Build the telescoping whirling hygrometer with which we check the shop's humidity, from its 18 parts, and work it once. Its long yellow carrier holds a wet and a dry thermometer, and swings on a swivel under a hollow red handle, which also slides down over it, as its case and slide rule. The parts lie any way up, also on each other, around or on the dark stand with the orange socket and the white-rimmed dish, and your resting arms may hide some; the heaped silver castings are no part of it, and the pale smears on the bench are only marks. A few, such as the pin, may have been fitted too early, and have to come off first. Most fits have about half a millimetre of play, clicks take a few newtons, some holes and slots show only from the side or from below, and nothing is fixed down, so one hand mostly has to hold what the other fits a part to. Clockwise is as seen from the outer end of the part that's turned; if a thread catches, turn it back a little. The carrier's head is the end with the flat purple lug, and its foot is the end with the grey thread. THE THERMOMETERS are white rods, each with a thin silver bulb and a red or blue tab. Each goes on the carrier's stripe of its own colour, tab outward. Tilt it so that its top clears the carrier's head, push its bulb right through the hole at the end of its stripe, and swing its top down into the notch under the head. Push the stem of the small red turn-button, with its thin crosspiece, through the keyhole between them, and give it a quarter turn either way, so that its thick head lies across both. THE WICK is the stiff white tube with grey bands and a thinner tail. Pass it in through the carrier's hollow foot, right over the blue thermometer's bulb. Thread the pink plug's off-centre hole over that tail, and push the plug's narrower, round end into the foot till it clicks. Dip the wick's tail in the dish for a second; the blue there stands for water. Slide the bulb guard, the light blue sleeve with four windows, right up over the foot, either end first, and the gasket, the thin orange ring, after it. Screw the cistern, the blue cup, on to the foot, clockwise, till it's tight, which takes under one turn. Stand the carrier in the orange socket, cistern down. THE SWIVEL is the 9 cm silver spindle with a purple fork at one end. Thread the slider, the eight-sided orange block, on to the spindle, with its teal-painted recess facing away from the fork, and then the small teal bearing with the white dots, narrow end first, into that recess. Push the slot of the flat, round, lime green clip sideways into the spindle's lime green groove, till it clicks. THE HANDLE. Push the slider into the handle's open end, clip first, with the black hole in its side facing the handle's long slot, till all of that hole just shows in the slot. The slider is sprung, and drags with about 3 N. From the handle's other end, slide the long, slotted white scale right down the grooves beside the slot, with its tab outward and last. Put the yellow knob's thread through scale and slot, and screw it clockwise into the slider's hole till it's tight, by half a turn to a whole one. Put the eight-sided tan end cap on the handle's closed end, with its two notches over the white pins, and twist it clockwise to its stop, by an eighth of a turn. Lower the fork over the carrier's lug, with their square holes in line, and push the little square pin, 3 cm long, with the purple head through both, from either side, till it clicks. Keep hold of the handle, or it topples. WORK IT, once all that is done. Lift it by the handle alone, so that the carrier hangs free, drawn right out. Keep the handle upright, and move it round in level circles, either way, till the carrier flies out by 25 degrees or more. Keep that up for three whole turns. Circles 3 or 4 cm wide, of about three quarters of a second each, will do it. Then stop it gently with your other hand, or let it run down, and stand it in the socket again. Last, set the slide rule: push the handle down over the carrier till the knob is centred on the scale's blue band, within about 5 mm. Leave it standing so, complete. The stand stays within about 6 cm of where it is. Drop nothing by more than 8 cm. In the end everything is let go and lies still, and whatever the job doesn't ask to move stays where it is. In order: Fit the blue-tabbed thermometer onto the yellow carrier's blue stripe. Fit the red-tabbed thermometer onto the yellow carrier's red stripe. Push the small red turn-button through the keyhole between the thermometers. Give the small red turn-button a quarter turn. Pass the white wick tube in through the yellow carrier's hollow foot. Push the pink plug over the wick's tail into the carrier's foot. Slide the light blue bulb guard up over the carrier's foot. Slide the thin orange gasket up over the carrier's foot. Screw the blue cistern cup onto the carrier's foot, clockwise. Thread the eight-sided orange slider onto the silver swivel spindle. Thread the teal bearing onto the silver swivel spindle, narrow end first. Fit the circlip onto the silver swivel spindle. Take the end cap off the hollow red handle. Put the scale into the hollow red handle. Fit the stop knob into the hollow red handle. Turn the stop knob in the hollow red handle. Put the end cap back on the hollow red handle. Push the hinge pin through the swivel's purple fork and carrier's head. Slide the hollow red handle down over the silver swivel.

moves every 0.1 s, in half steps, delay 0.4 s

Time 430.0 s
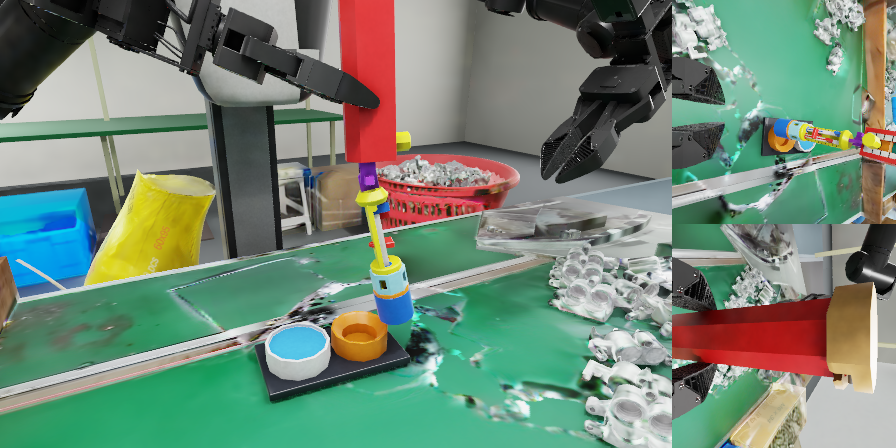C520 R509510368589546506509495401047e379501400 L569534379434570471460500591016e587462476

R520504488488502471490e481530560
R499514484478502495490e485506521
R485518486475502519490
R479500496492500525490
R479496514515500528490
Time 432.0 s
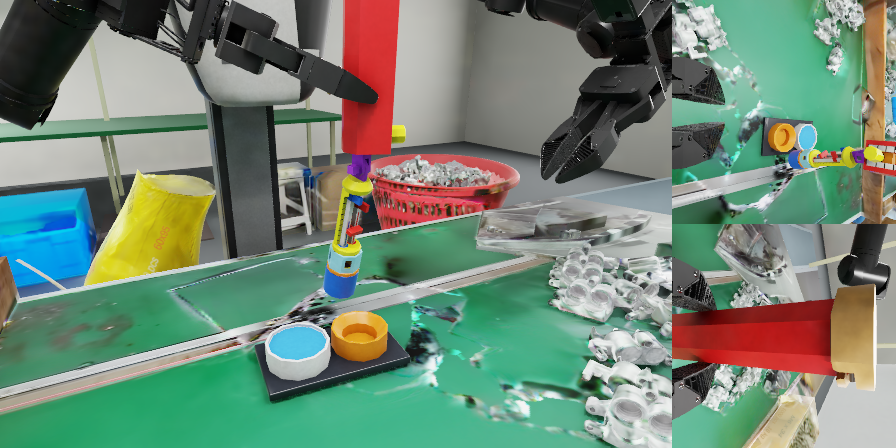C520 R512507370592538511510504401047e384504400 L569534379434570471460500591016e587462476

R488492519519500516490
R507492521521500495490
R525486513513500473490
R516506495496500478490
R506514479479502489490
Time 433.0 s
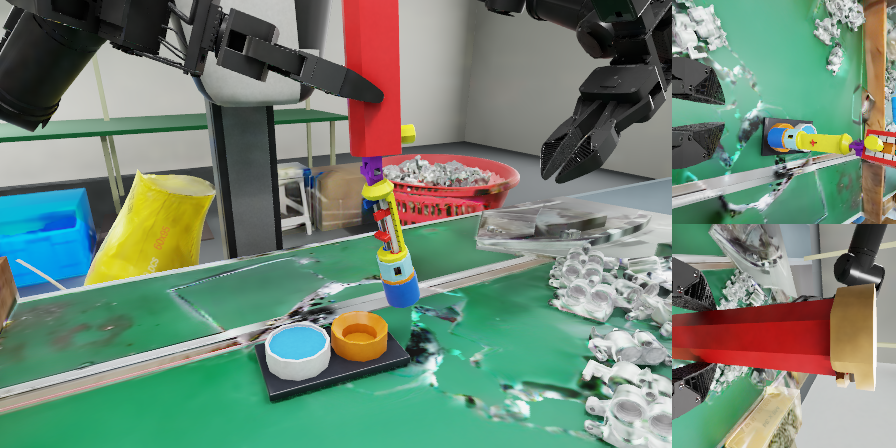C520 R511510368591541507509497400047e383506404 L569534379434570471460500591016e587462476

R526492506507500472490
R513508491491500482490
R502514479478502495490
R488508485482500513490
R476510499495500527490
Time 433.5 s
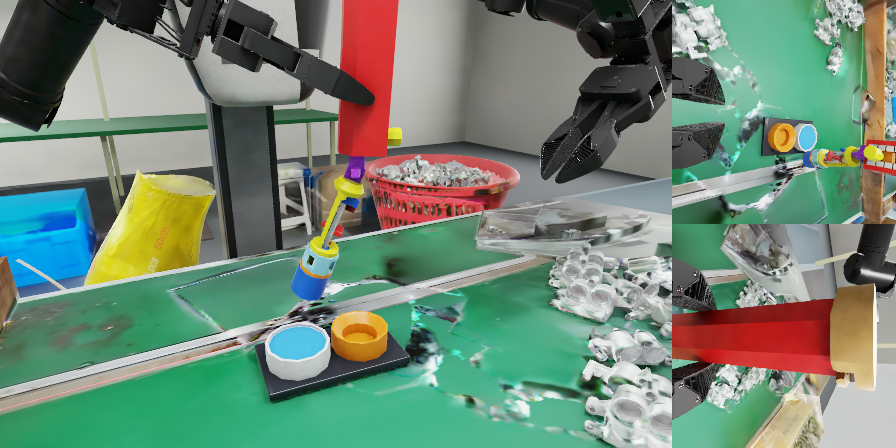C520 R511507370592539511510505401047e386506401 L569534379434570471460500591016e587462476

R484494501496500516490
R496490512507498504490
R499502520520498501490
R503498517521500499490
R501498507512502499490
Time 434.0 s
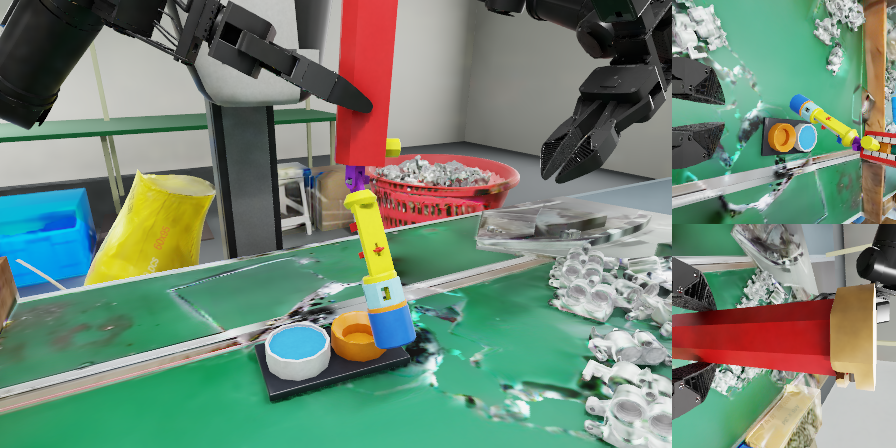C520 R509508367588548506509495401047e385505401 L569534379434570471460500591016e587462476

R507496499502502492490
R511500496498502486490
R512506499500500487490
R509510500501500489490
R506506501500500491490e501514525
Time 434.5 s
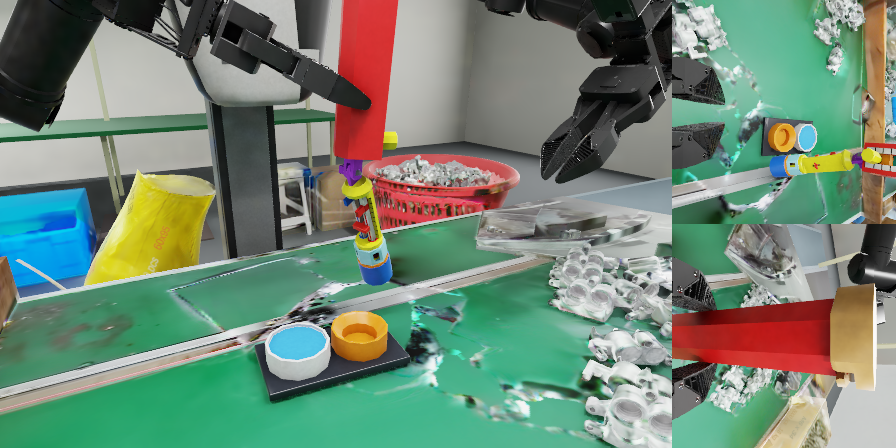C520 R510508371589545512510506401047e387506402 L569534379434570471460500591016e587462476

R502506501497500496490e501508516
R500502496493500501490
R499502493490500502490
R497500492488500501490
R497502492489500504490
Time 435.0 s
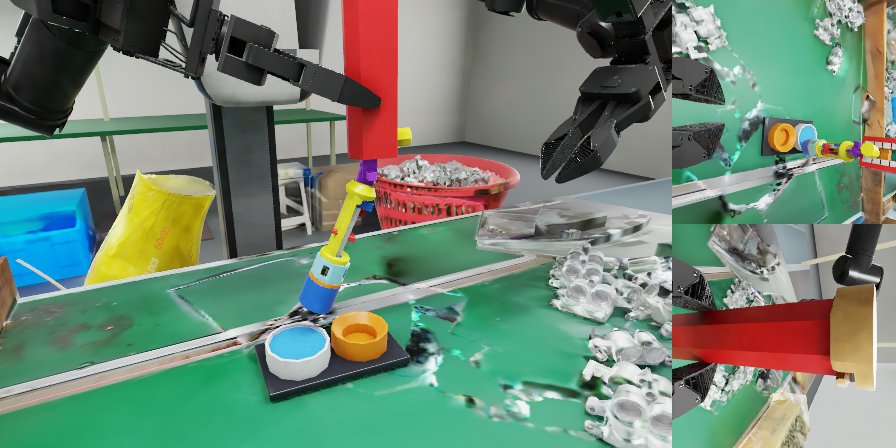C520 R512508370592537511510504401047e386509407 L569534379434570471460500591016e587462476

R497504492489500504490
R500502496492500503490
R497502505501500503490
R496500509506498505490
R496498509506498505490
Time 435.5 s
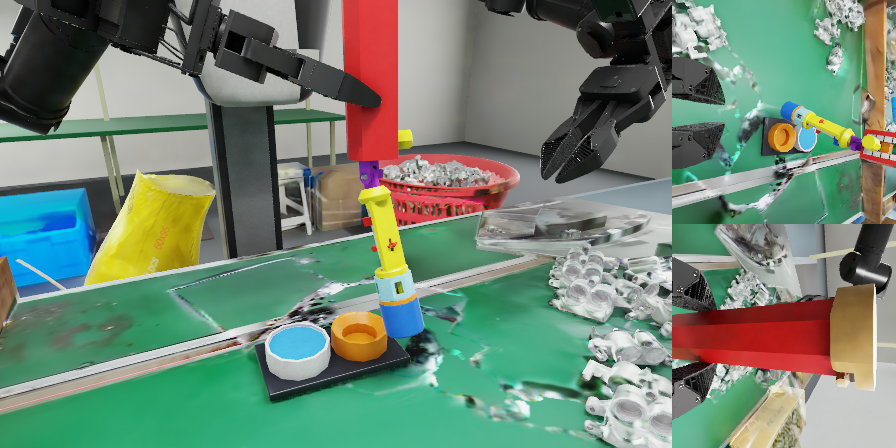C520 R511508367592539506509495401047e385508406 L569534379434570471460500591016e587462476

R497494505505500503490
R497496505505500503490
hold
hold
hold
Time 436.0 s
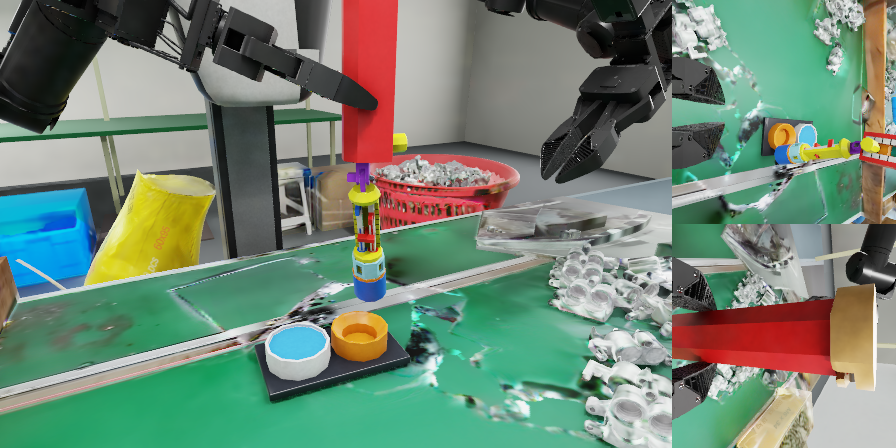C520 R510509369590542508510498401047e385507404 L569534379434570471460500591016e587462476

hold
hold
hold
hold
hold
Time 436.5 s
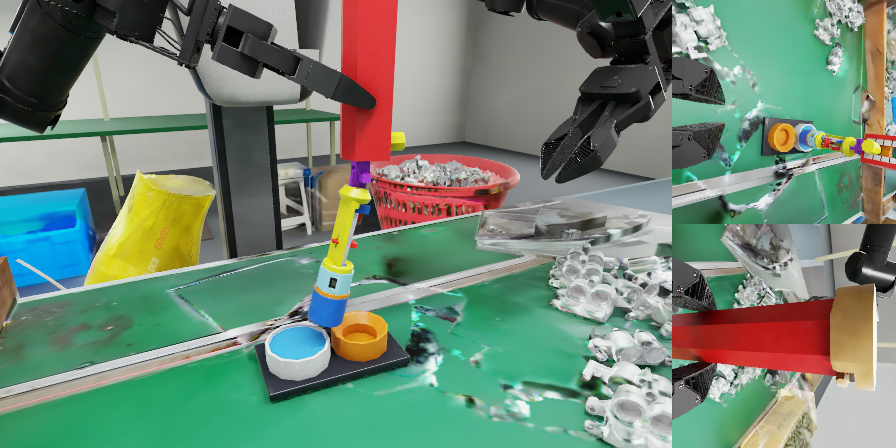C520 R510508369590543509510500400047e386507404 L569534379434570471460500591016e587462476

hold
hold
hold
hold
hold
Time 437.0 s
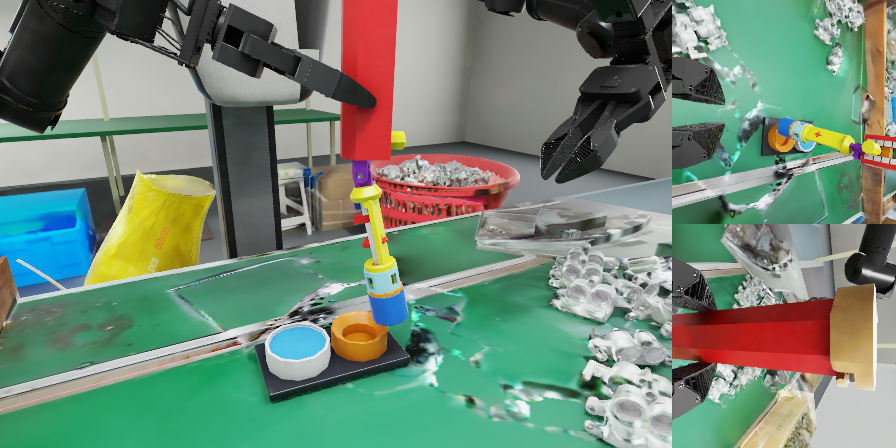C520 R510508369590543509510500400047e386507404 L569534379434570471460500591016e587462476

hold
hold
hold
hold
hold
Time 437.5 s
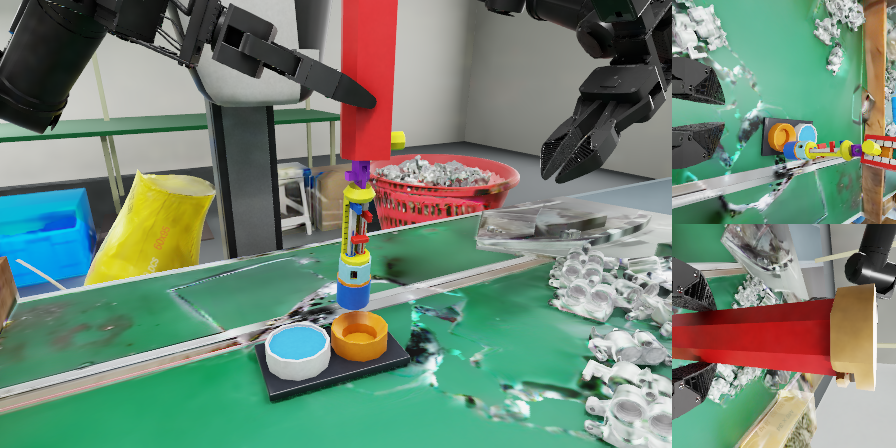C520 R510508369590543509510500400047e386507404 L569534379434570471460500591016e587462476

hold
hold
hold
hold
hold
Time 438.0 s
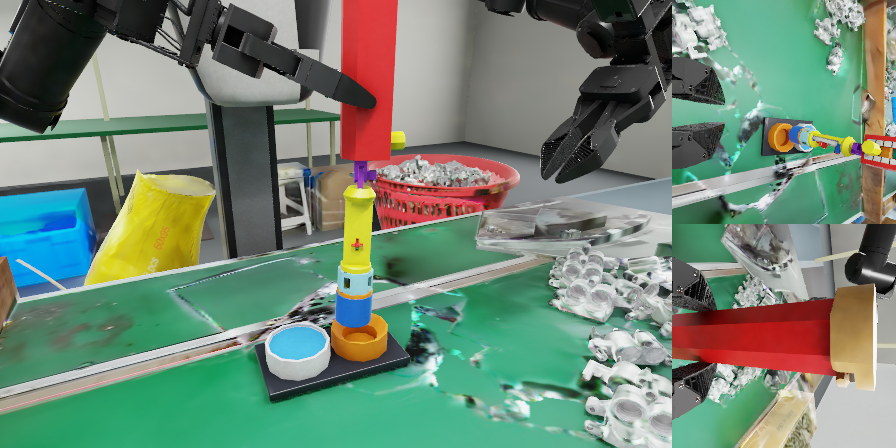C520 R510508369590543509510500400047e386507404 L569534379434570471460500591016e587462476

hold
hold
hold
hold
hold
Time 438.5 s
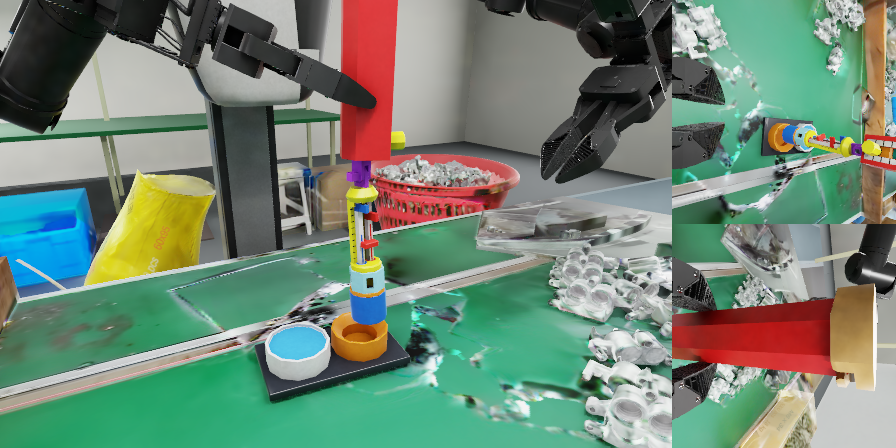C520 R510508369590543509510500400047e386507404 L569534379434570471460500591016e587462476

hold
hold
hold
hold
hold
